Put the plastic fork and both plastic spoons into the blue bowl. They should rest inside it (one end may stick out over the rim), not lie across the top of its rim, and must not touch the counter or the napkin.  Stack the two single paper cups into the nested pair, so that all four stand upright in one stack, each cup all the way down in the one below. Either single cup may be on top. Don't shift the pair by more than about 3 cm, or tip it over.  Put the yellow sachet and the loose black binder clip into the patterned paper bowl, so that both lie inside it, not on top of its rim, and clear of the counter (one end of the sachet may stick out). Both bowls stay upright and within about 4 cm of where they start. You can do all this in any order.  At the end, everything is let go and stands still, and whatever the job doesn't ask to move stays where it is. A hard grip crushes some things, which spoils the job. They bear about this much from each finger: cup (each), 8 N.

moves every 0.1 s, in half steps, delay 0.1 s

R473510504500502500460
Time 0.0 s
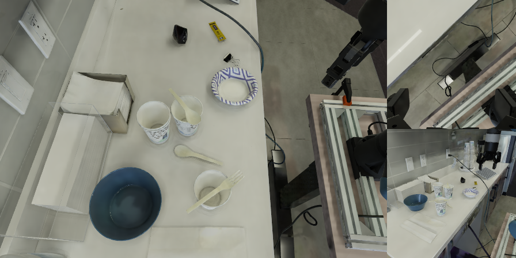C564 R572597328497600502573501568085

R444520509500502500460
R392538516499504498460
R347554523499508498490
R312566529499510498460
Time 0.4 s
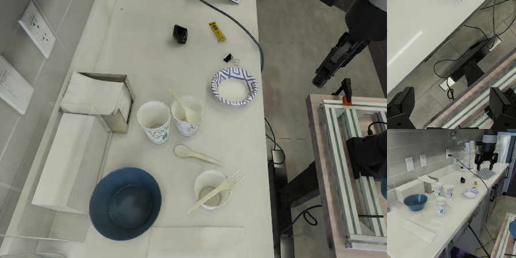C564 R564600329497600502574501567059

R289574531498512496466
R278580532498514496481
R272584533496516497481
R269586532496516497487
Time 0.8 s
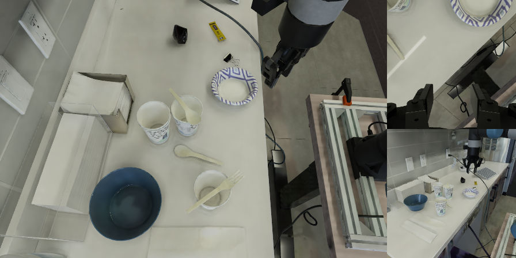C564 R539608333499600501578500563029

R268586532496516497500
R280582531496514497500
R292578528499512498500
R330566523499508498500
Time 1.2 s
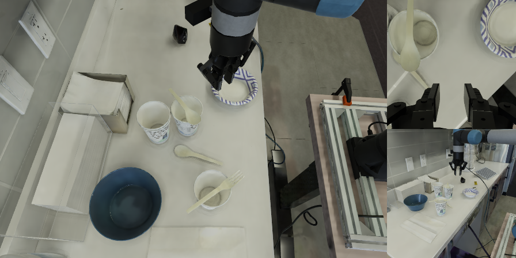C564 R512617337499600500582500558026

R362554517499506498500
R408538510
R443524505
R470516501
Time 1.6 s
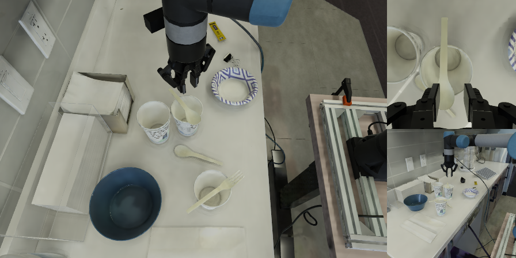C564 R497623340500600500583500556026

R484510499
R495506498
R496504497
R498504496
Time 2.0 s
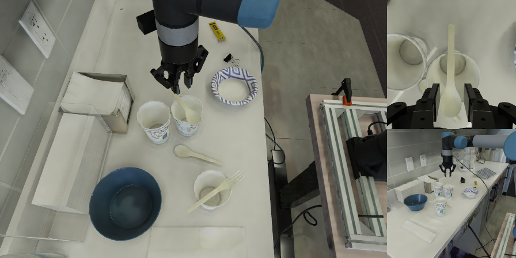C564 R495624340500600500583500556026

hold
hold
hold
hold
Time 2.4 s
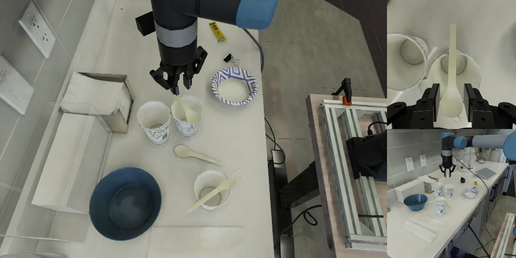C564 R494624339500600500583500556026

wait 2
R503522501
R503542501500504500500
R503572501
R501596502
R501596502
R501592502
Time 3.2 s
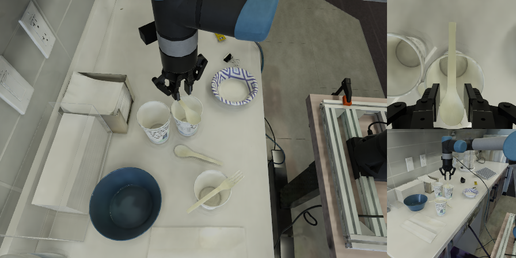C564 R495633339500600500584500555026

R501574502
R501558502
R499540503
R499524503
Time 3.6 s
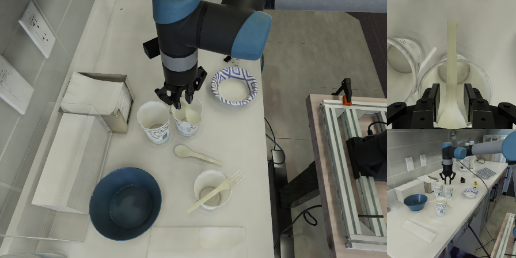C564 R495641339500600500584500554026

R499514503
R499508503
R499506503
R499504503
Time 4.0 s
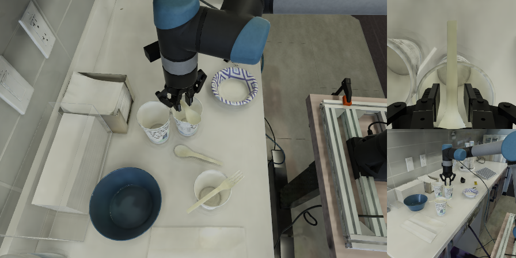C564 R495643339500600500584500554026

hold
hold
hold
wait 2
R501498502500500500475
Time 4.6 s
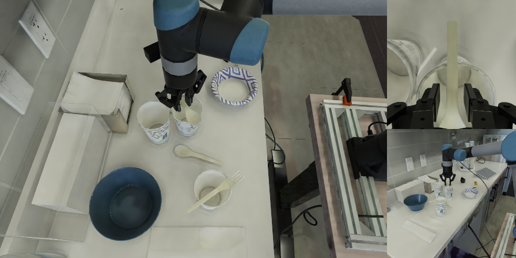C564 R495643340500600500584500554026

R500498500500500500475
R500498500500500500475
hold
R502498499500500500485
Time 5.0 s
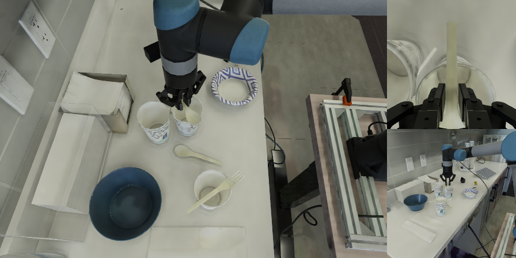C564 R495643340500600500584500554011

R502500499500500500489
R502500499500500500489
R502486499500498500489
R499472498
R489450481504498503490
R476432463507496506490
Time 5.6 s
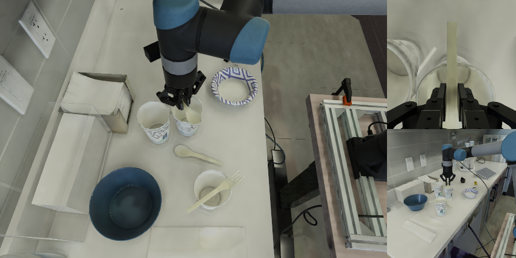C564 R495642340501600500584500554011

R449438420514494511490
R426450380520490515490
R405472350527486520490
R392494328531484523490
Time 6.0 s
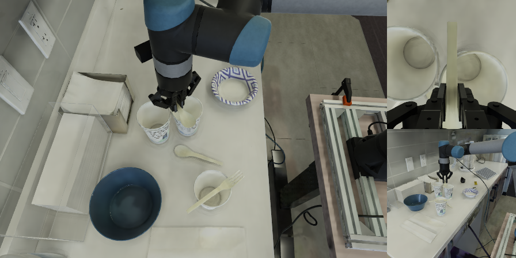C564 R488635330496600506582500557011

R383508318534484526490
R380516311536482529490
R379520309536482529490
R378520308534482530490
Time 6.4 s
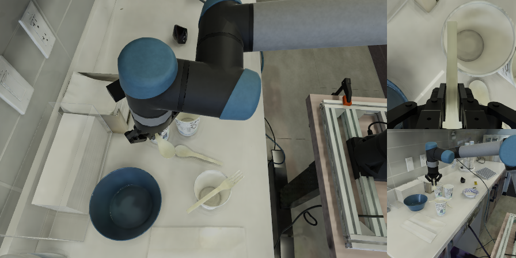C564 R475637309485597519578500562011

R388520319530484526490
R395518330524488522490
R416516360517490518490
R433512386513494514490
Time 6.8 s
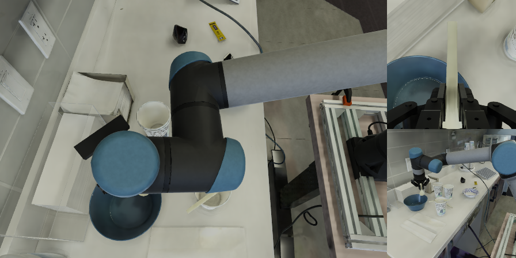C564 R461639289474592529574500567011

R454508422509496509490
R472504451504498505490
R485502472
R492502484
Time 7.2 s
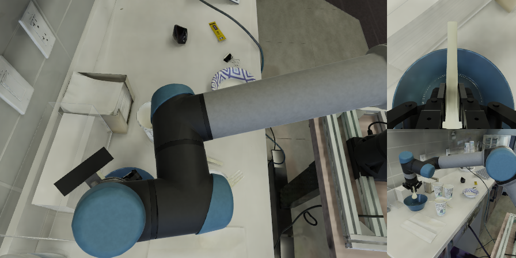C564 R456640281471590532574500568011

R497502488
R498500492
R499500494
R500500496
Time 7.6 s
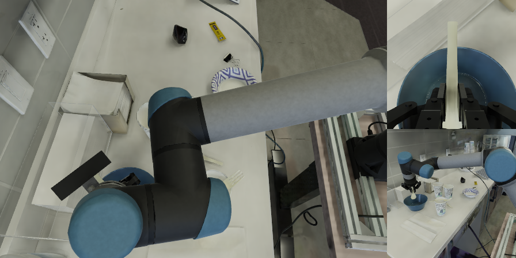C564 R456640279471590532573500568011

hold
hold
hold
hold
